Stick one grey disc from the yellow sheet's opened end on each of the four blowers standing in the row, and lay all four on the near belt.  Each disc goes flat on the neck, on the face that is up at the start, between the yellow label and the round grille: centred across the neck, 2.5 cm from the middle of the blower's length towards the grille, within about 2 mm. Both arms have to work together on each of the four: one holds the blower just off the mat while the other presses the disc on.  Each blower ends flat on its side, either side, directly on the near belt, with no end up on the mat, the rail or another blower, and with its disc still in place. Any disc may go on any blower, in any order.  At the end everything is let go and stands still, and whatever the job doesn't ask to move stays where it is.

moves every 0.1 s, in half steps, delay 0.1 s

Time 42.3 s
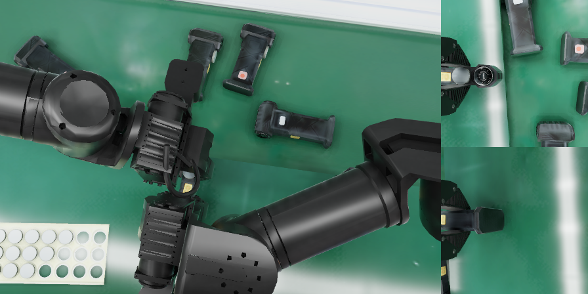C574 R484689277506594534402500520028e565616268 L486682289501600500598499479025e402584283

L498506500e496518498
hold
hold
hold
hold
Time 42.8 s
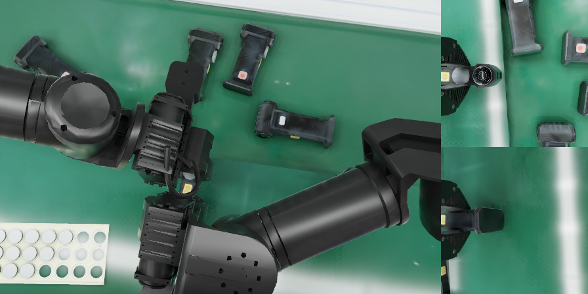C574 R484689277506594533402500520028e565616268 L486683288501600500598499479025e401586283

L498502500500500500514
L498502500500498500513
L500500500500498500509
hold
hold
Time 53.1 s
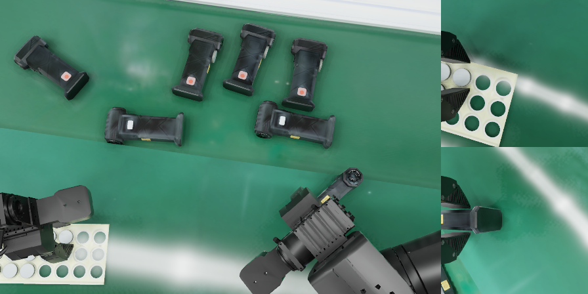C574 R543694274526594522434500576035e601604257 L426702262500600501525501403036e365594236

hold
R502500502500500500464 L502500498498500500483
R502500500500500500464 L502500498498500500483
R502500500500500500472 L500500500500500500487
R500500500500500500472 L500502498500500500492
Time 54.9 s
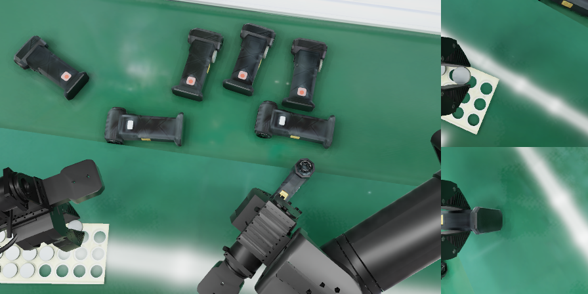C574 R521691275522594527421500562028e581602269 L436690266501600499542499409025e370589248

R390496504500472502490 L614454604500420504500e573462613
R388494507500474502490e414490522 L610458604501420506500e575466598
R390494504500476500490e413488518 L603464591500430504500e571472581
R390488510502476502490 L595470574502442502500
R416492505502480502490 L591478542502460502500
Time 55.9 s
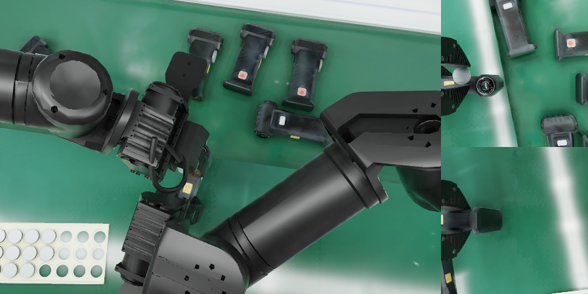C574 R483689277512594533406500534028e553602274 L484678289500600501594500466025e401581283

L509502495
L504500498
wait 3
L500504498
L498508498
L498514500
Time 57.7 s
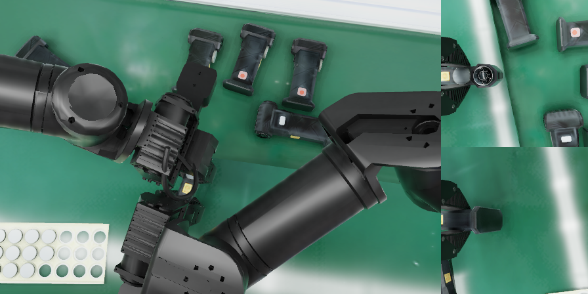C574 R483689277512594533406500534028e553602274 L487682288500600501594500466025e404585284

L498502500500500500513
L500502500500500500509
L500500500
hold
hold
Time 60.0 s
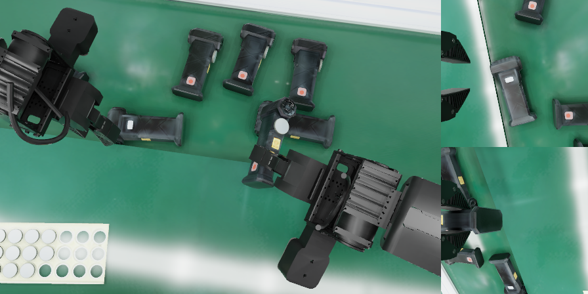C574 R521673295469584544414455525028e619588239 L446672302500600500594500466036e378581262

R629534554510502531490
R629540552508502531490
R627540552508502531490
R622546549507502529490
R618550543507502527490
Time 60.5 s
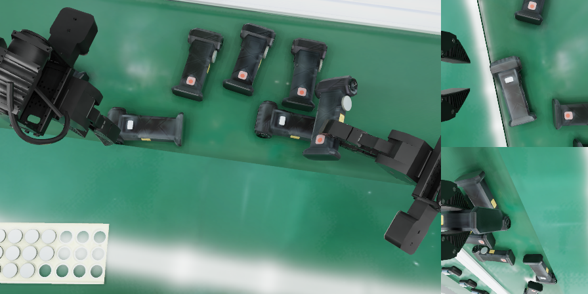C574 R550679308443565550433428517028e627589219 L446672302500600501594500466036e378581262

R592558532504500520490
R571568522502500514490
R539568510499500508490e480540540
R524570501498500502490e481540530
R508548497
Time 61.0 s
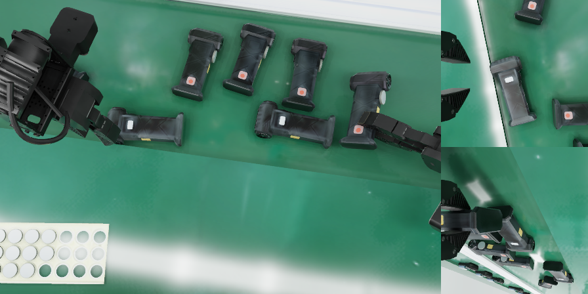C574 R568692316434553553445417514028e623594228 L446672302500600501594500466036e378581262

R504536498
R504522498
R502514498
R500508498
R500504498
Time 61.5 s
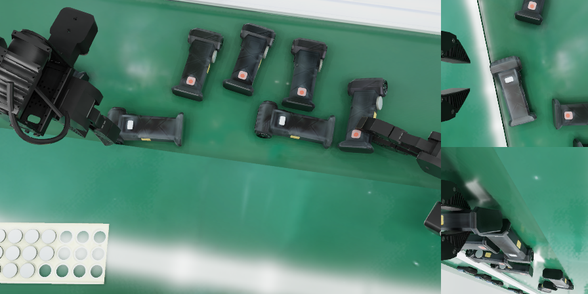C574 R569698316433552553446417514028e621598231 L446672302500600501594500466036e378581262

R500504498
hold
hold
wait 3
R500500500500500500524
R500500500500500500524
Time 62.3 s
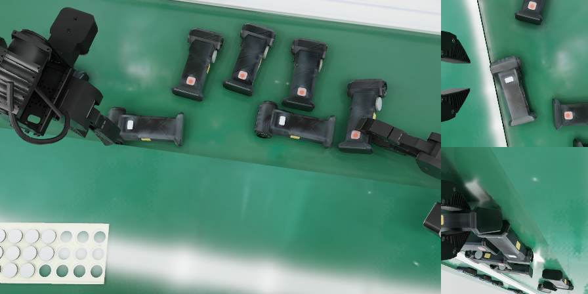C574 R569699315433553553446417514029e621599232 L446672302500600501594500466036e378581262

R500500500500500500521
R500500500500500500509
hold
hold
hold
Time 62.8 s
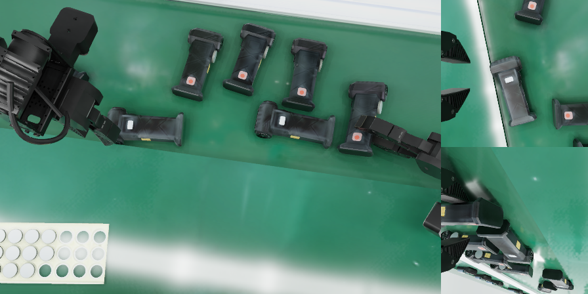C574 R569698316433552553446417514051e621599232 L446672302500600501594500466036e378581262

hold
R504500498
R508500497
R521500494
R533500490
R543498489
R545494489
R545474489
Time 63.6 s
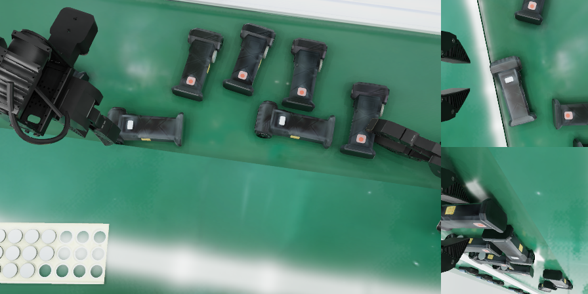C574 R575698314433552553446417514051e622598230 L446672302500600501594500466036e378581262

R545456489
R542436493
R536424494
R526436499
R518454502
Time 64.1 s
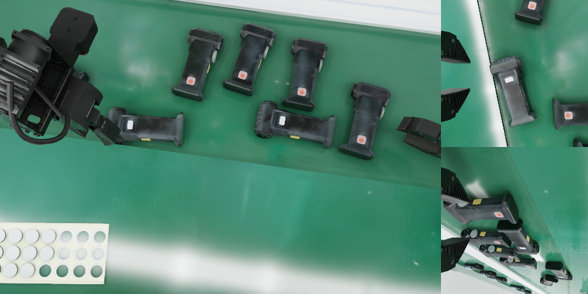C574 R585685311433553553446417514051e625592223 L446672302500600501594500466036e378581262

R506480497
R502494500
hold
hold
hold
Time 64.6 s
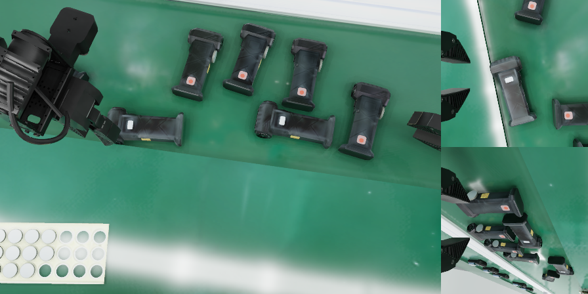C574 R586681311433552553446417514051e626590221 L446672302500600501594500466036e378581262

hold
hold
hold
hold
hold
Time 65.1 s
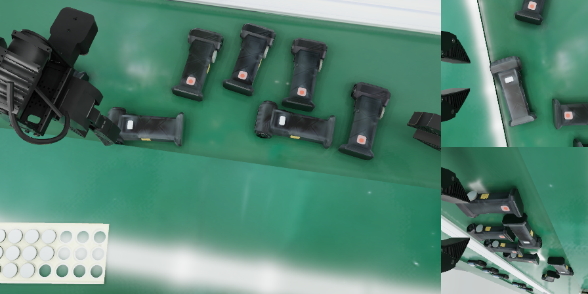C574 R586681311433552553446417514051e626590221 L446672302500600501594500466036e378581262

hold
hold
hold
hold
hold
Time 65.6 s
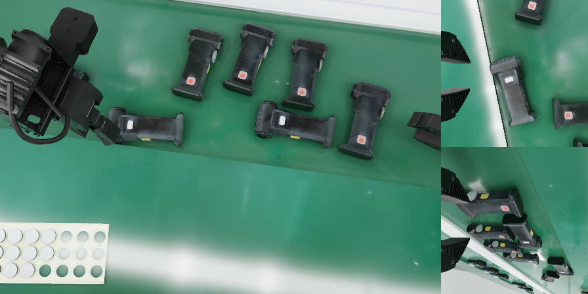C574 R586681311433552553446417514051e626590221 L446672302500600501594500466036e378581262

done
